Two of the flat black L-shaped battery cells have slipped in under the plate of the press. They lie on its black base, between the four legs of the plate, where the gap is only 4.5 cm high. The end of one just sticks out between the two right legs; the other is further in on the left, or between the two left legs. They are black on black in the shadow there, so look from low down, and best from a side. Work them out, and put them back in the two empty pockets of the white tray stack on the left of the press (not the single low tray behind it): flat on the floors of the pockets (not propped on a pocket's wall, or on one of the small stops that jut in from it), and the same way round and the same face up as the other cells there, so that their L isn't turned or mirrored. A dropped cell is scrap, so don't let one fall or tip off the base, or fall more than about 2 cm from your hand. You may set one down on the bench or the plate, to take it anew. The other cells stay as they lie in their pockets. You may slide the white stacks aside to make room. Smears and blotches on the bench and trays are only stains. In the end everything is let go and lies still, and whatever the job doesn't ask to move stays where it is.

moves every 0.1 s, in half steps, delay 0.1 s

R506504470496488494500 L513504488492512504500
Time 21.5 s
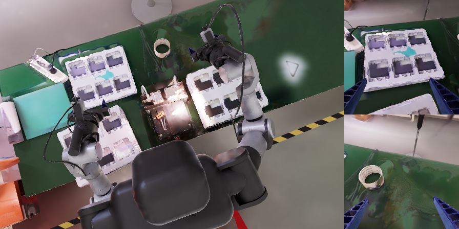C581 R528742374456557569583497555104e580721269 L408743305487556582599500516104e430740199

R513506441491474488500 L527508478487522508500
R515502452493480489500 L518504481491518507500e440484483
R515502452495482490500 L522506480489520507494e432480482
R515506435491474488500 L527510473484524509494
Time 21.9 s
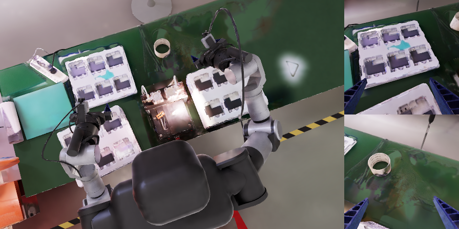C581 R530743363450564558572494569104e587718266 L413744300496563578600505501101e422738198

R516506450493480489500 L523504483489518507500
R515504452495480490500 L523504483491520507500
R514506437491474488500 L530510475487526508500e452478498
R515504452493482489500 L522506480489518507500e451476499
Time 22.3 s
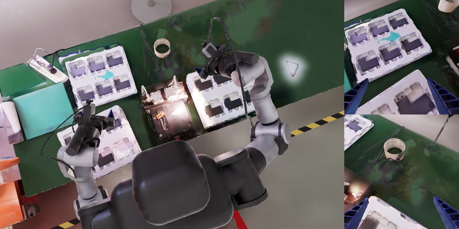C581 R532745350446571545558493581104e592714264 L419746296505570572598510484098e414735198

R513504452493480489500 L519506482488518509493
R514504437491472488500 L530508475484526509493
R515502452495480490500 L521506482489520507500
R514504450493480489500 L521506482489520507500e456470505
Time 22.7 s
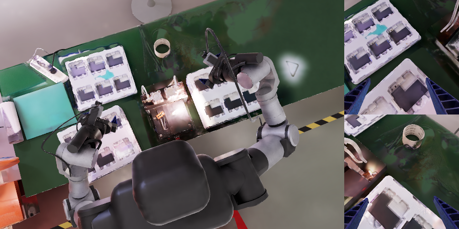C581 R535745341445576534546493589104e596711262 L423747292510575565595513471092e407731199

R515506435491474488500 L528510474485524507500e442460507
R514504454495480490500 L519506482489518507500
R510504465495486492500 L523510478488520509493
R507504462495484492500 L532512471483528511493e458460523
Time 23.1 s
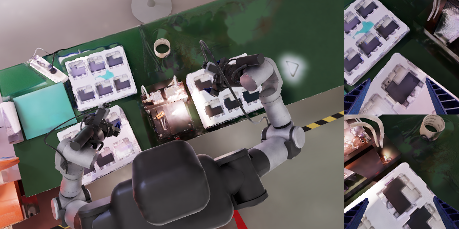C581 R537746329447582521530495595104e600708261 L429749287516582555588514454089e398724202

R507506458495482492500 L535512468481532510493e451450531
R507506458495482492500 L532512469481532510500
R505510446494474487500e522466497 L535512468481532510494
R500514434495466485500e525458503 L534510470483532513500e475458546
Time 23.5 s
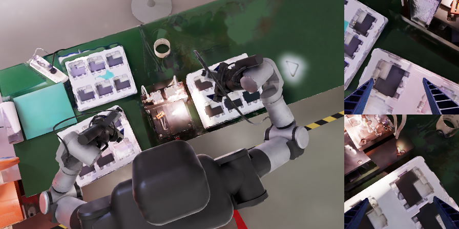C581 R538747320451586510515497599104e602704261 L436752280521590539573512433080e392717209

R491518435495466483500 L532510469483532513495e472450547
R483520441497466484500 L531512468481530510500
R477518451499466485500 L530512470481528510495
R478516462500472487500e499470525 L528508476487524508500e494468545
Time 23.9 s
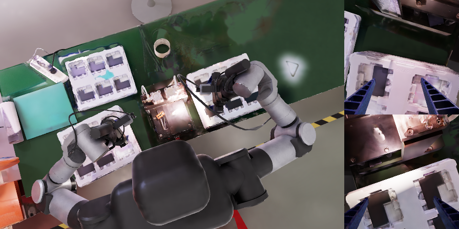C581 R535751308460592497490499599104e603699263 L443754273520595522556507417074e390711218

R480514472502478490500e502468524 L522506480489520507500e489460536
R489508483499488496500 L507504492494510506500
R490506488501490496500 L509504493495508502500
R490506488501488496500 L510504489495510502500e491470518
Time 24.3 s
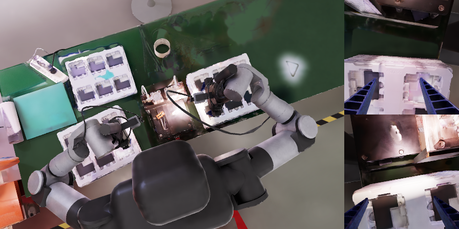C581 R532753304465593493479499598104e603695267 L447755270519597515547504412072e389706224

R489508483499488496500e496484516 L510504489494510504500e488460521
R490506488499490496500e498480516 L505504493494506504500
R491504490501492496500 L506504494495506502500
R491504490501492498500 L506502494497506503500e494470517
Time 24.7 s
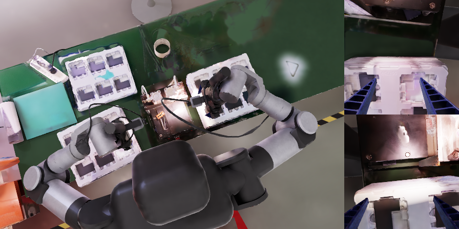C581 R531755301468594491472500596104e602694269 L448755269518598510542502409072e388701227

R491506490499492497500 L507502492497508503500e491460518
R493506491499492496500 L505502493497506503500
R496502494e499490508 L503502497
R497500497e503488503 Le499490504
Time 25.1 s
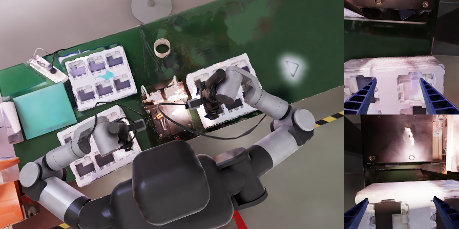C581 R529755300471595490467500595104e601694271 L450756267517598508538501407072e388697230

Le497490501
hold
hold
hold
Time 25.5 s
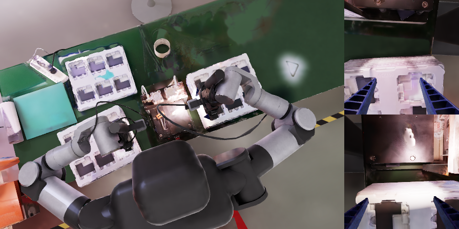C581 R529756300471595490467500594104e601694272 L450756267516598507538501407072e387697229

R492528497501500496500 L516518502505494487483
R485554495503500492500 L535536504511488474483
R487564489502498494500 L540542500515486471479
R496560494 L540540500515486471487
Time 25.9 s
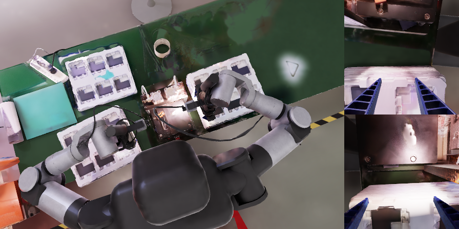C581 R527764299475596492467499594104e599697272 L456761269530594516544502410050e386701222

R501546496 L539536499512486472480
R503532497 L534532500511488476486
R508516503 L533528501511490481490
R514508503 L533528501511490483500
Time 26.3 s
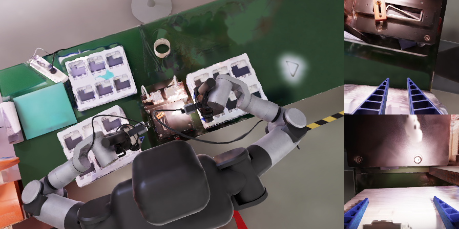C581 R528771299475596491466500594104e599700270 L463768270543586529553502415030e386708210

R521502507 L540528500509492482495
R524500511 L540528502509492482500
R529500513 L535526502507492486495
R541502517 L532524501507494488500
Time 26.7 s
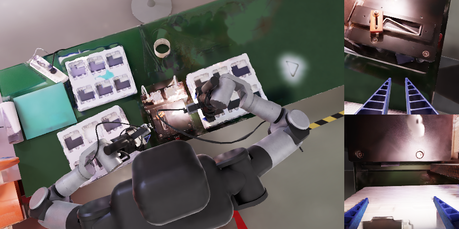C581 R530771299473596491466500594104e600698269 L470773271550578537558501418024e388714202

R548504520500502494500e517470495 L531522503507494488495
R554506522501502492500e517468495 L529524502507492488500
R556508520501502492500 L519514500503496492500
R555508518501502492500 L506506496
